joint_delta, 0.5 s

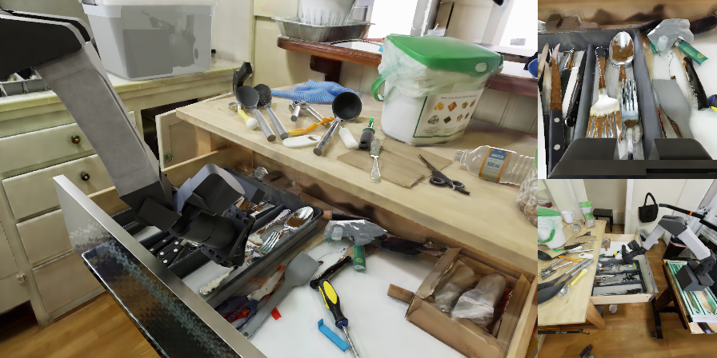R joints -27 151 82 25 -23 -20, 501 -195 -155, 77 5 -64, 6 -100 -1, 6. Camera 167 -602 310, 62 63 -47, 73 -68 6

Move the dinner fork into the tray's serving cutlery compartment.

R499495493506497496494
